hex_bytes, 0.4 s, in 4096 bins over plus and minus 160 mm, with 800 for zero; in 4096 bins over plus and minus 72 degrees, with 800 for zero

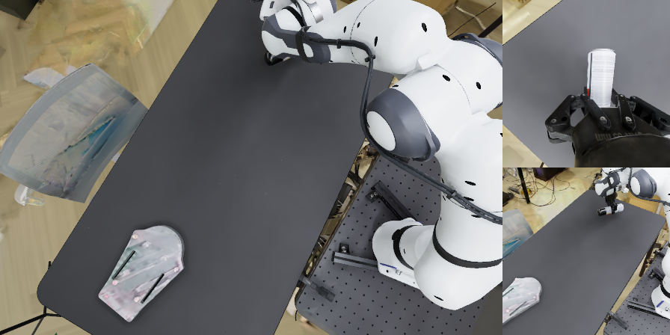R 138 904 595, 13 99 7, 48 0 -87, 53. Camera 973, 0 98 21, 100 0 0

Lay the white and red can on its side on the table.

8107E589F7FC802801D81
